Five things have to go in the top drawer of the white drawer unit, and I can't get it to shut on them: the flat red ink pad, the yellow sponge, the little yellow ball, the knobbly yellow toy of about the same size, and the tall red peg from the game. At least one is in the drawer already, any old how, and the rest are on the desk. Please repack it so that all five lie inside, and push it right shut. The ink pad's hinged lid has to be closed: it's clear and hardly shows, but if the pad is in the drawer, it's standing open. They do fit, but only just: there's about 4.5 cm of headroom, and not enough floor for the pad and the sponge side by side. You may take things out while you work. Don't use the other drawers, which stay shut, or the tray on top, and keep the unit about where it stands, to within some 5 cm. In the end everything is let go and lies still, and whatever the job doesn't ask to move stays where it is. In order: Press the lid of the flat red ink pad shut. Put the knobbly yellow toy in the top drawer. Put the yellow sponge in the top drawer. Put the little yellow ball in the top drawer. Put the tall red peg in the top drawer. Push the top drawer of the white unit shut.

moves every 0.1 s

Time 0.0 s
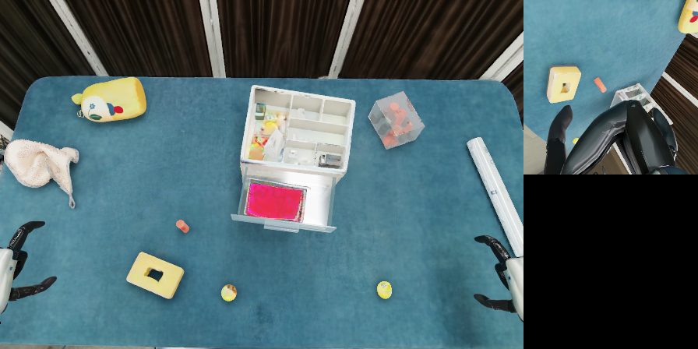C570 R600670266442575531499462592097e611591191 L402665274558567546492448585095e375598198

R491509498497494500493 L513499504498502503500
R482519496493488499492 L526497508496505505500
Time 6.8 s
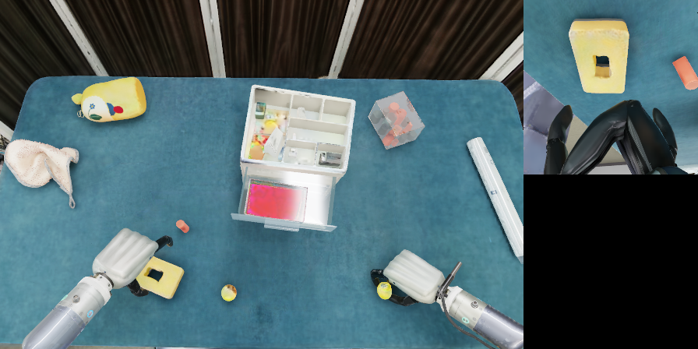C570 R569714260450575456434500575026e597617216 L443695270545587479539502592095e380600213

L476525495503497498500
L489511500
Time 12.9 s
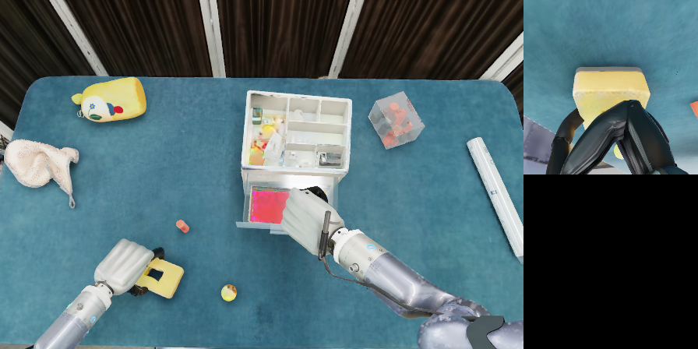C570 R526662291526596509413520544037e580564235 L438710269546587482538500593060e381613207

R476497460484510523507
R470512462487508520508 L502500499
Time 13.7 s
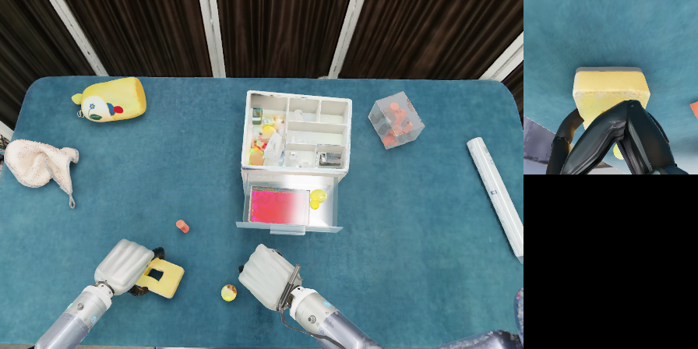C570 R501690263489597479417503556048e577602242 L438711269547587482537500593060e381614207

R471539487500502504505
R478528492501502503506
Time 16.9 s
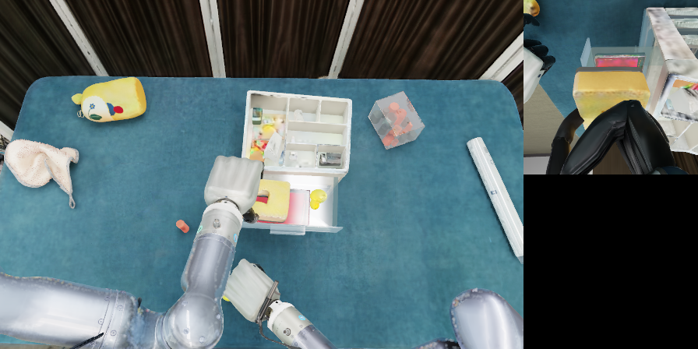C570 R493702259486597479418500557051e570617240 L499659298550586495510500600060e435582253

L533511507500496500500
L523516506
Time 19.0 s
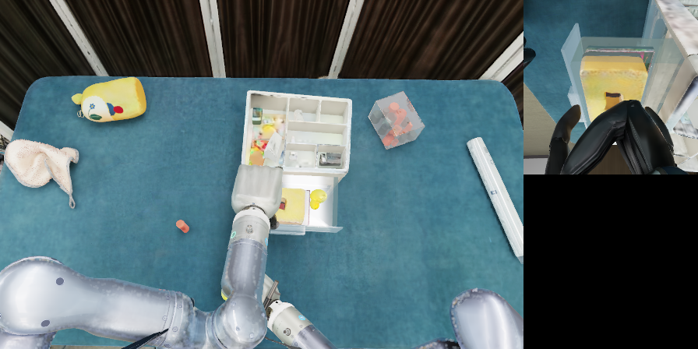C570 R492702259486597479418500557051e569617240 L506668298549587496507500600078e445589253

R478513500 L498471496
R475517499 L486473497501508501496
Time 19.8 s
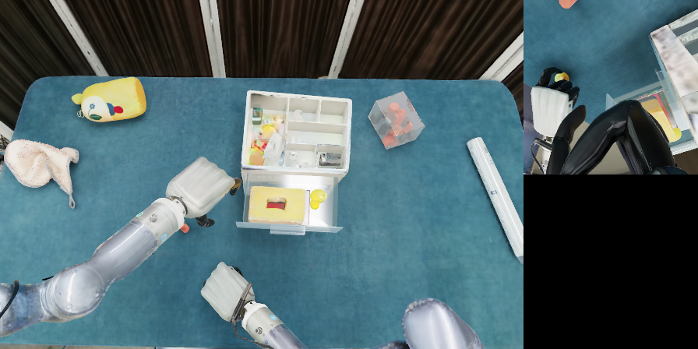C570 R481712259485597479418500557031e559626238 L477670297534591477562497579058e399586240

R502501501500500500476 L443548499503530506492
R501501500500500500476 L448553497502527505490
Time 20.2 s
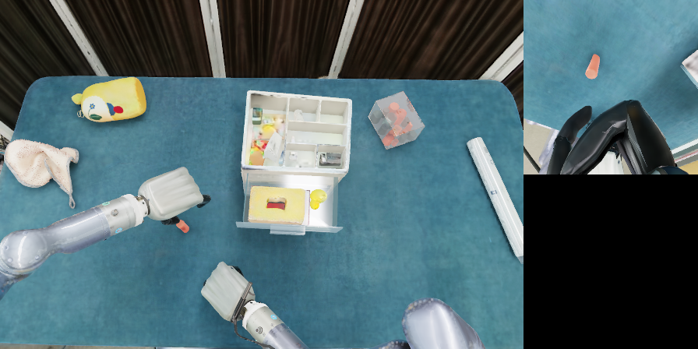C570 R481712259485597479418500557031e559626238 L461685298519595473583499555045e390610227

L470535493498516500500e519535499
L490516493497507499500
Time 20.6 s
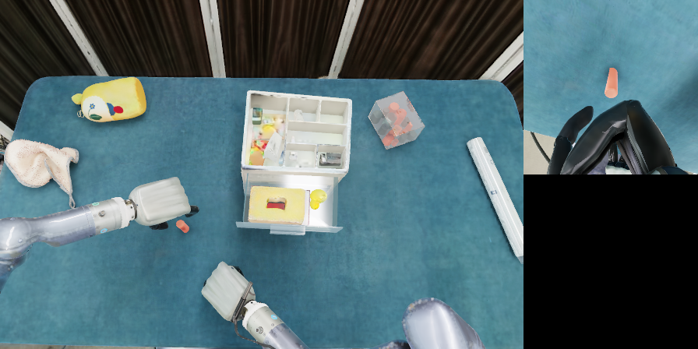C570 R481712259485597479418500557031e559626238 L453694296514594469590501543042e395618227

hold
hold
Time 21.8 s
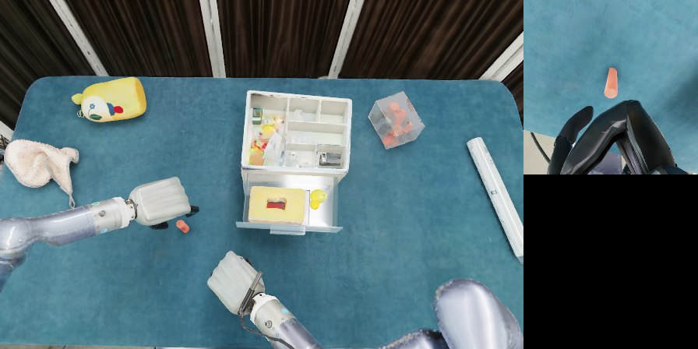C570 R488695263487596476421504561031e565611244 L453694296514594469590501543041e395618227

R528440526497509498490
R529439526498509497490
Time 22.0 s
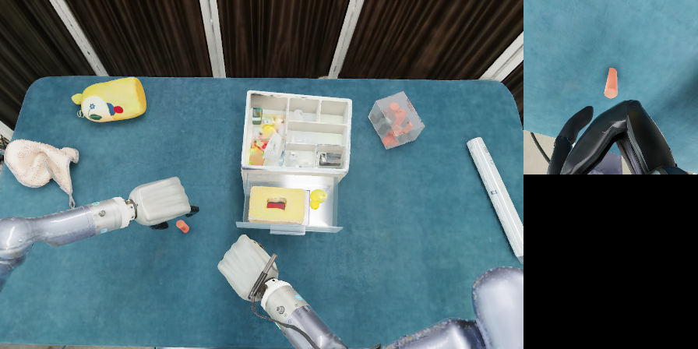C570 R493686267487596475424507565031e567601246 L453694296514594469590501543041e395618227

R529439525498509497490
R533445528497510497490
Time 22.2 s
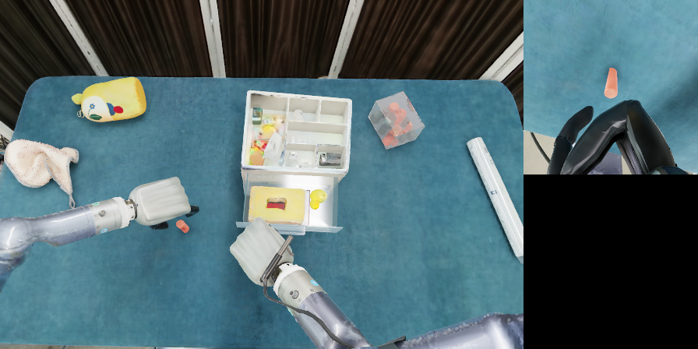C570 R501672273488596473431511571031e571583245 L453694296514594469590501543041e395618227

R537451532496511497490
R544469536496513496490
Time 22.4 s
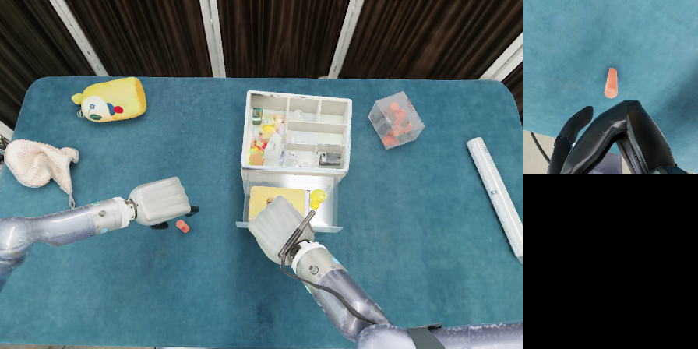C570 R510664280488595471437515577031e574570241 L453694296514594469590501543041e395618227

R548484540495515495490
R547499535495514495490
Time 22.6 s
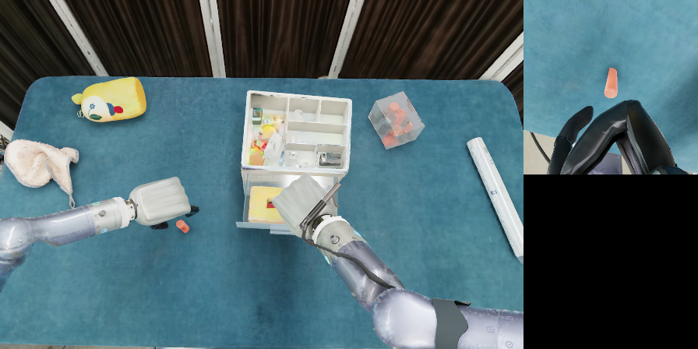C570 R518662286488594469445519581031e575564238 L453694296514594469590501543041e395618227

R540503531496512496490
R527513520496507497490
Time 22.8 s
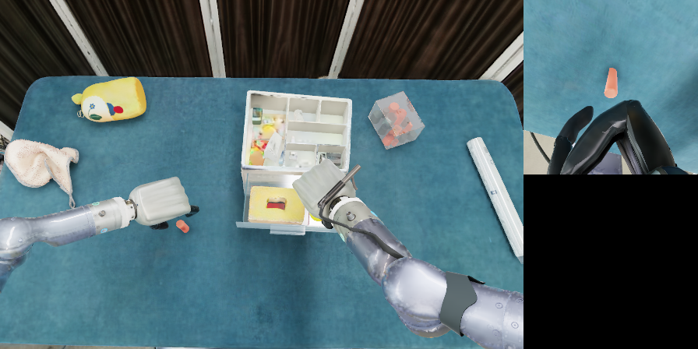C570 R528664293488594467454524586031e574562238 L453694296514594469590501543041e395618227

R517519515498505499490
R506524505
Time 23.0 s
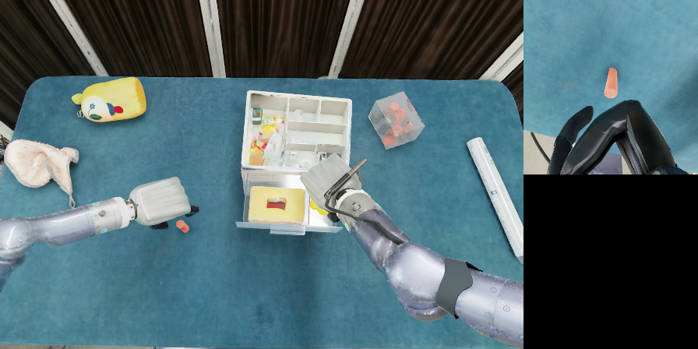C570 R531668296488593466457525586031e574565239 L453694296514594469590501543041e395618227

R502525501
R499514500500500499521
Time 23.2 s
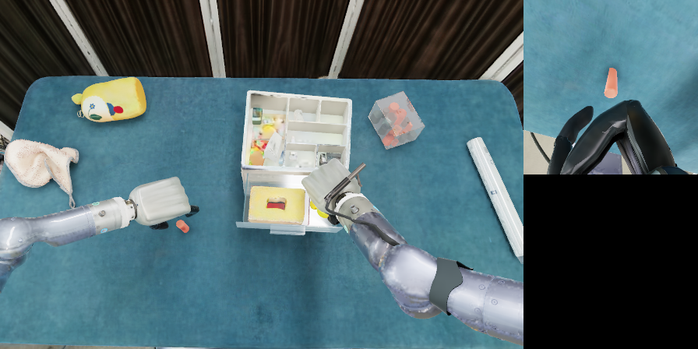C570 R531673295488593466457526586031e574569240 L453694296514594469590501543041e395618227

R498503500500500500521
R498497502501500500517
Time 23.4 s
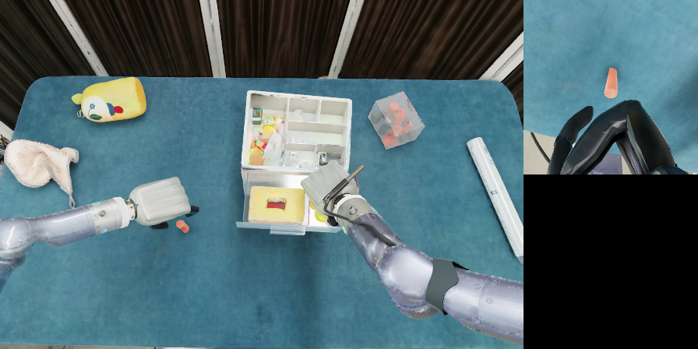C570 R531673295488593466457526587037e574569241 L453694296514594469590501543041e395618227

R498498502501499500506
R498498501
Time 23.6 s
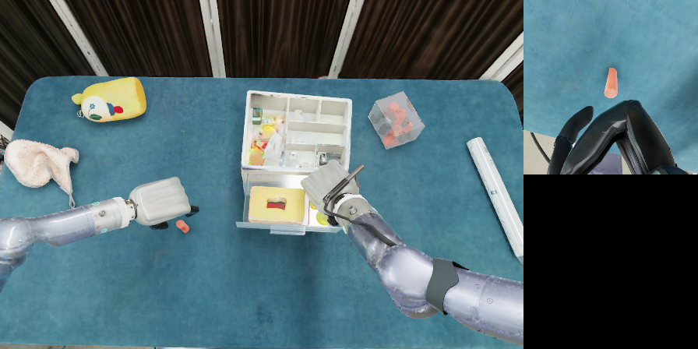C570 R531673296488593466457526587039e574569241 L453694296514594469590501543041e395618227

R499498501
hold
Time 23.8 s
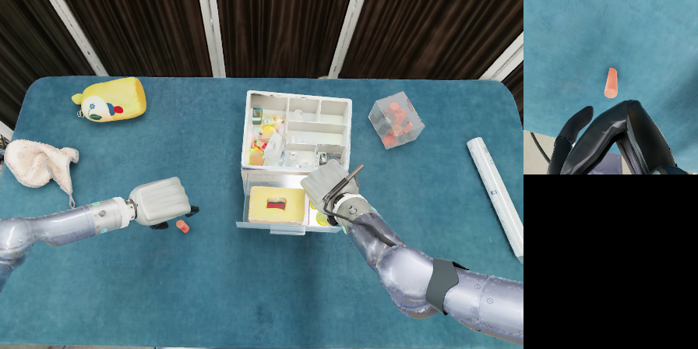C570 R531673296488593466457526586039e574569241 L453694296514594469590501543041e395618227

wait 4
R501486499 L501512500
R502472498 L501525499
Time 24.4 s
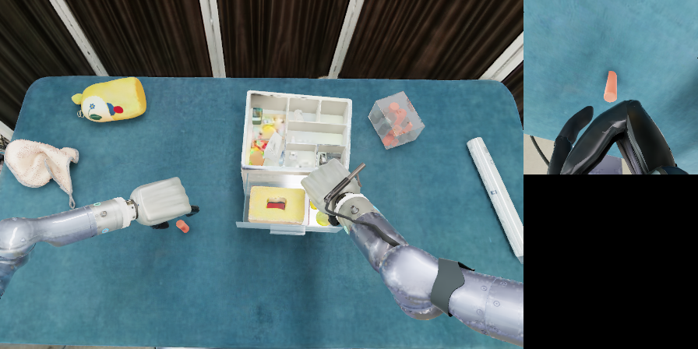C570 R531669295488593466457526586039e575566239 L453697297514594470590501543041e397620228

R515471493504498502500 L502528497
R527479486506497503500 L502523498
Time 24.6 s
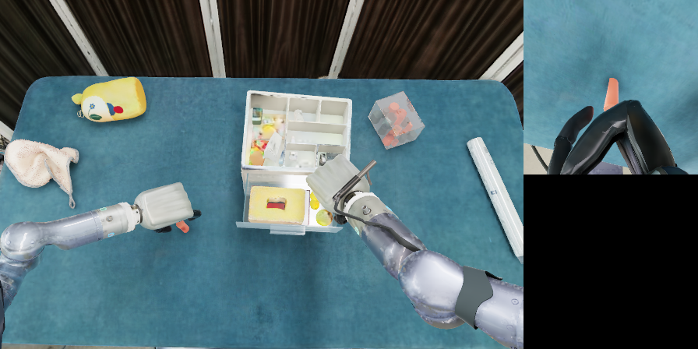C570 R534664293487594469454522586039e580562234 L453703296514594469590501543041e399624228

R545490477507496504500 L502512499500500499463
R553495474509494505500 L501504499500500499463
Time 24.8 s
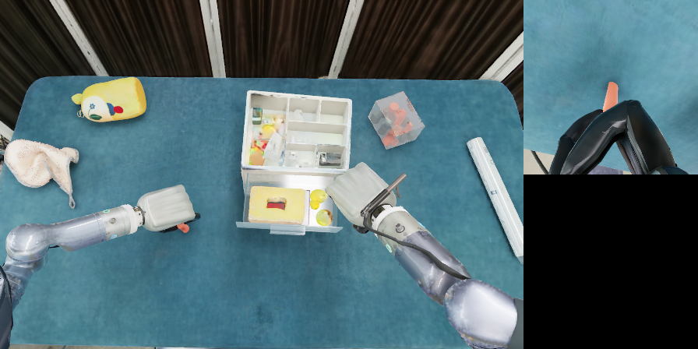C570 R543662289484595474450516585039e591564224 L454705296514594469590500543011e401625228

R559500470510493505500 L500500500500500499490
R558499470510493505500
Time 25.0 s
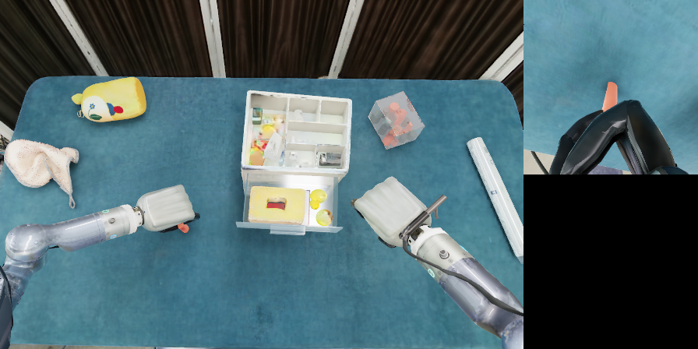C570 R551661285482596478447510584039e601568213 L454705296515594469590500543010e401625228

R548500475508495504500e539552406
R543501479507497503500e522556415
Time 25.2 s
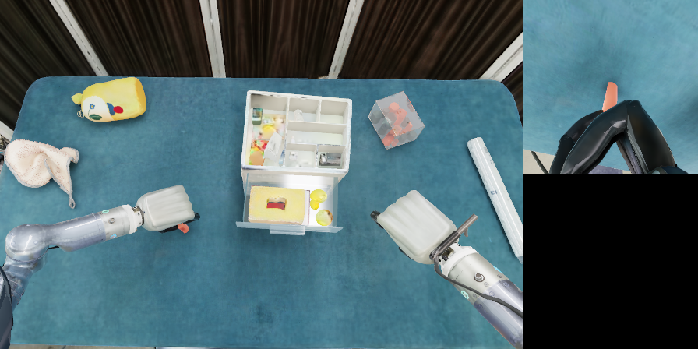C570 R562661279482597484441503581039e610580193 L454705296515594469590500543010e401625228

R524500488503500504500
R504499496500501503500
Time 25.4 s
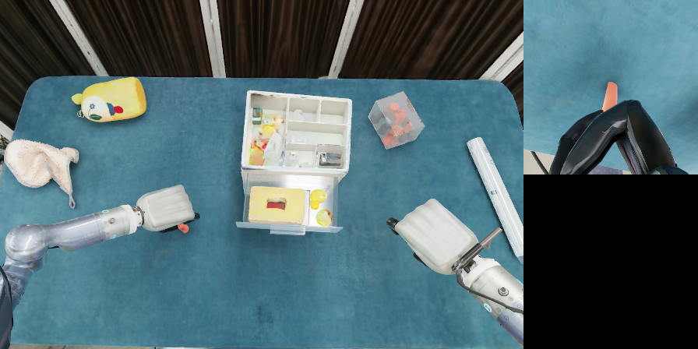C570 R565661277479597485442500581039e611586184 L454705296515594469590500543010e401625228

hold
hold
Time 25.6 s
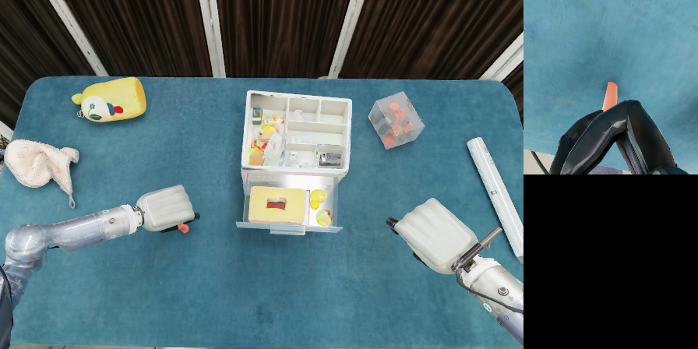C570 R565661277479597485442500581039e611586184 L454705296515594469590500543010e401625228

hold
hold
L502485500
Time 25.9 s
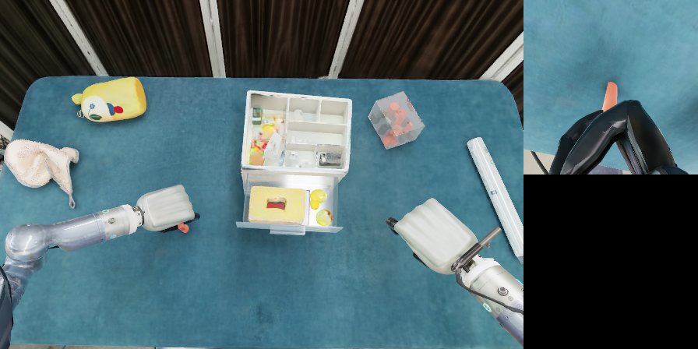C570 R565661277479597485442500581039e611586184 L454704296515594469590500543010e400624228

L503470500501500501496
L509453501505502502496
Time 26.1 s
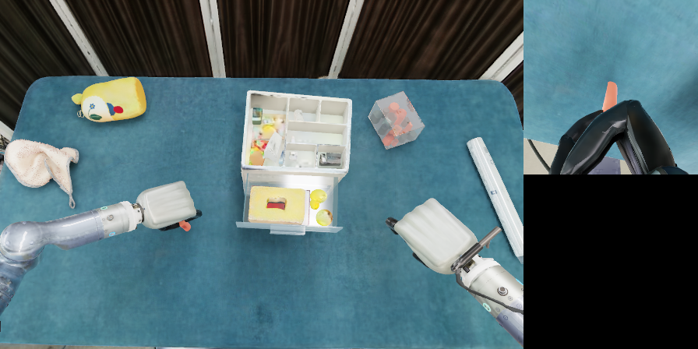C570 R565661277479597485442500581039e611586184 L456696296515594470590499543010e396621227

L515446501508504503496
L523440500510506503496
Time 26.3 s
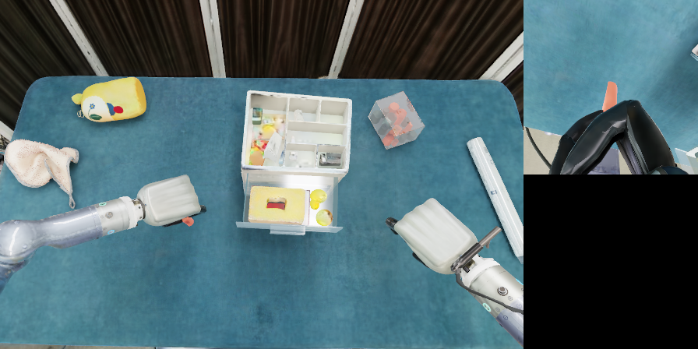C570 R565661277479597485442500581039e611586185 L461685296514596474592498540010e392614227

L524440500511505504496
L531443501513506504496
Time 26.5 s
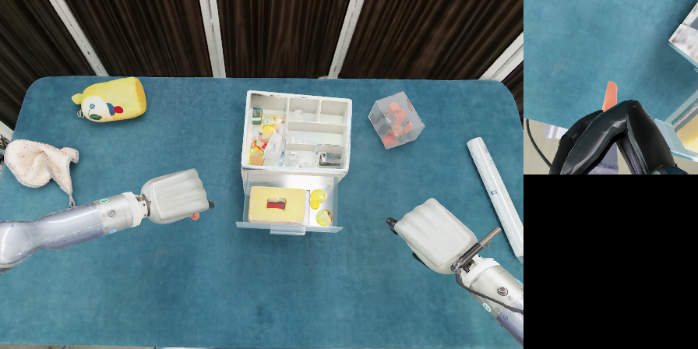C570 R565661277479597485442500581039e611586185 L465675296512597479592497538010e389607227

L536446501514508504496
L547458500517509504496
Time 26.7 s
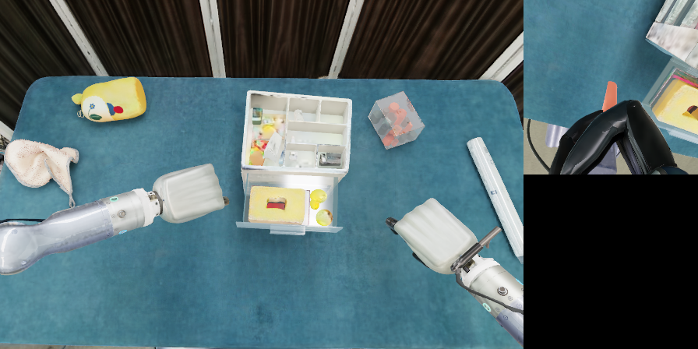C570 R565661277479597485442500581039e611586185 L475662296508599491595495531010e390597231

L555468500521510505496
L563485498522512505496
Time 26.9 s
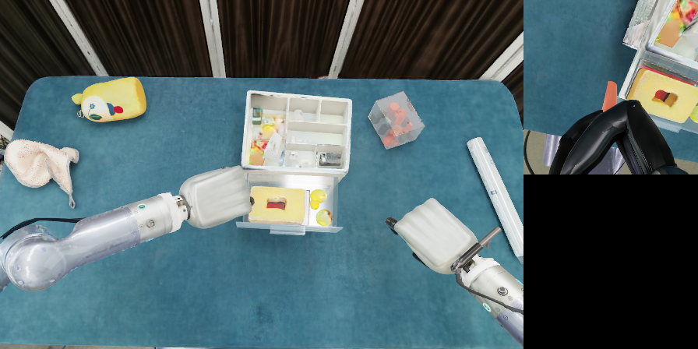C570 R565661277479597485442500581039e611586185 L487657295505600505597494523010e395590237

L565495500523513505496
L566507499523512505496
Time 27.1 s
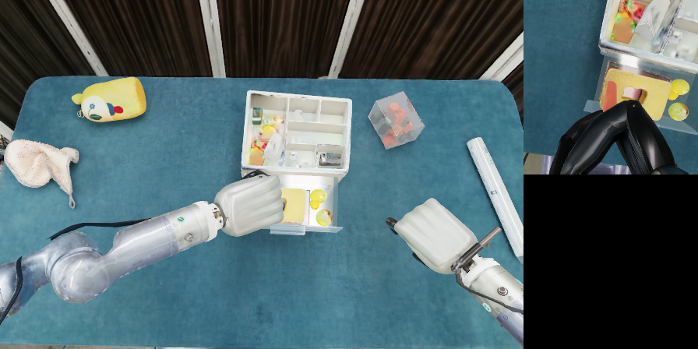C570 R565661277479597485442500581039e611586185 L500657296502598521599495514010e406585245

L567511498522512505496e573490534
L556513498517509504496e562502523
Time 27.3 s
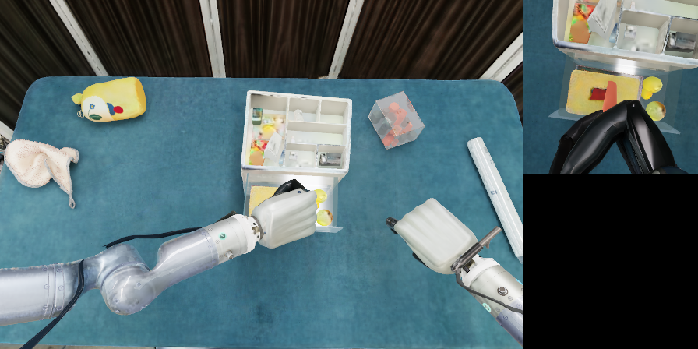C570 R565661277479597485442500581039e611586185 L514659295501594535600497505010e419584251

L546510501515508503496
L529516502510505502496
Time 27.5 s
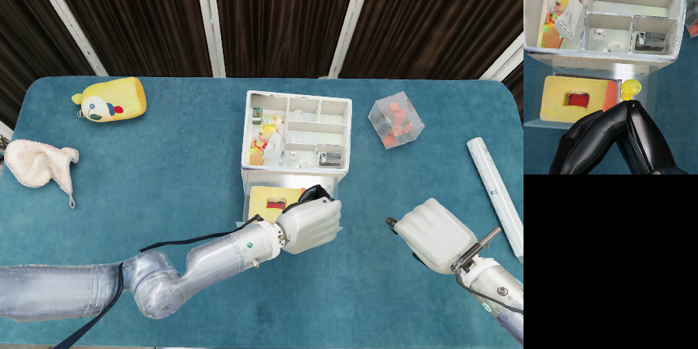C570 R565661277479597485442500581039e611586185 L520661295501591542600498500010e427586253

L518521502506503501496
L506523503
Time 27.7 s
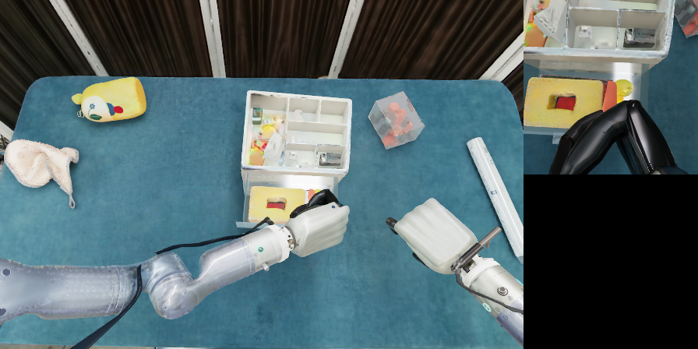C570 R565661277479597485442500581039e611586185 L525666295502589546600499498010e431592253

L501522504
L497513503500500500529
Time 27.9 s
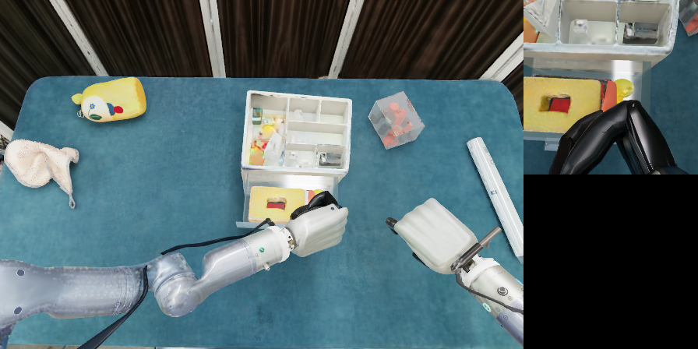C570 R565661277479597485442500581039e611586185 L525670296502588547600499497011e431595253

L498505501500500501529
L500500501501500500517e503497501
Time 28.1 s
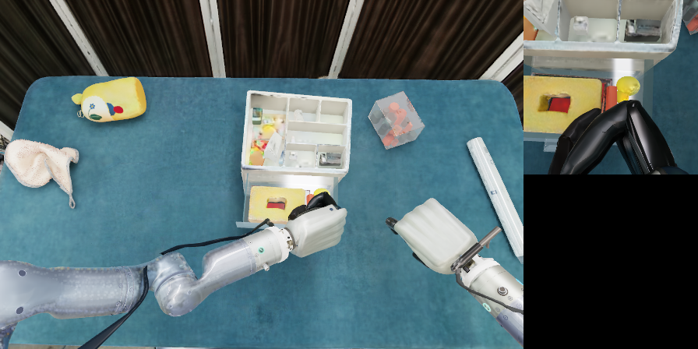C570 R565661277479597485442500581039e611586185 L525670296502588547600499497025e431596253

L500500501501500500505
L498500502
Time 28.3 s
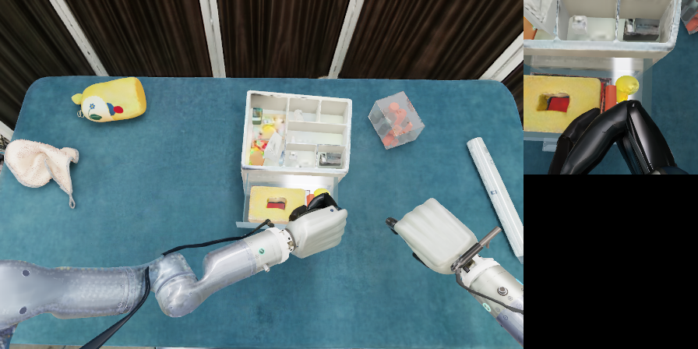C570 R565661277479597485442500581039e611586185 L525670296502588547600499497026e432595253

L498499502
L499499502
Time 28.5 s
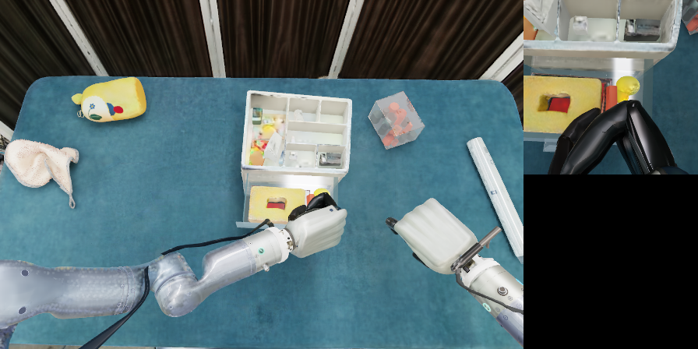C570 R565661277479597485442500581039e611586185 L525670296502588547600499497026e432595253

L499499501
hold
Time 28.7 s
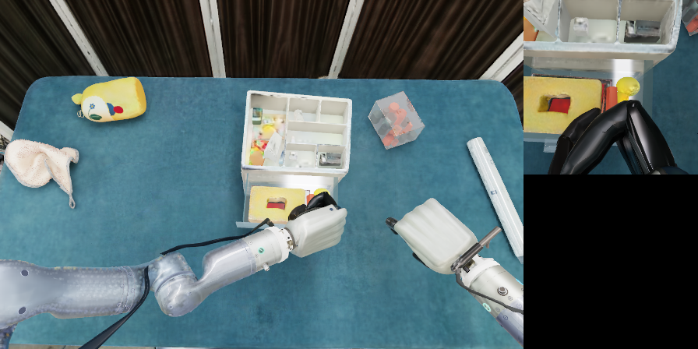C570 R565661277479597485442500581039e611586185 L525670296502588547600499497026e432595253

hold
hold
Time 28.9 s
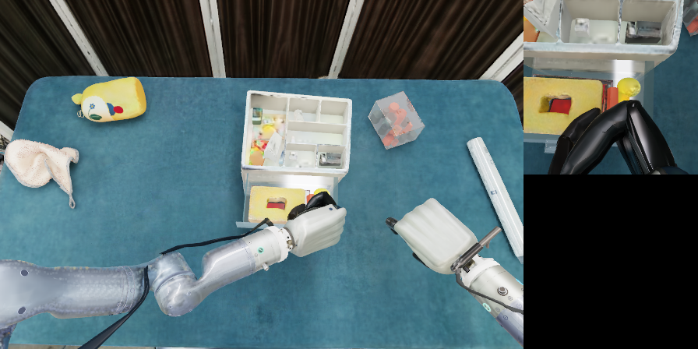C570 R565661277479597485442500581039e611586185 L525670296502588547600499498026e432595253

hold
L499487497499499500500
L497474495
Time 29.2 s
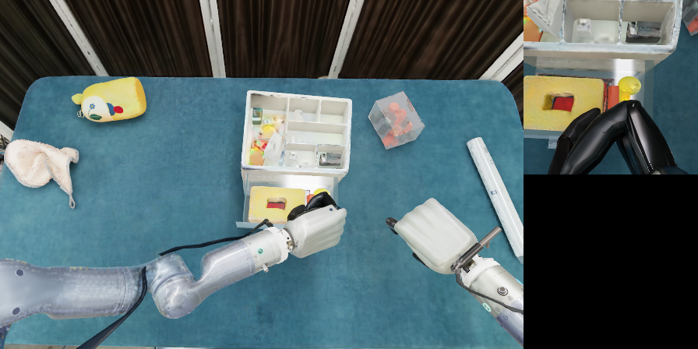C570 R565661277479597485442500581039e611586185 L524667295501588547600500498026e431592253

L484473495494494497500
L470480494490489496500
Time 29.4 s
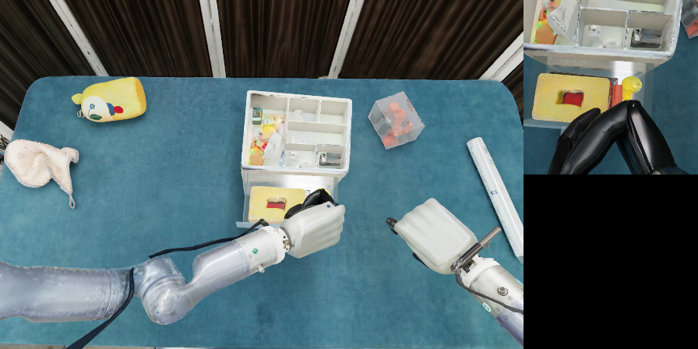C570 R565661277479597485442500581039e611586184 L521662294501591542600497503026e429586253

R487506495502502502500 L453491493486484494500
R474513490505504503500 L443498492483481493500
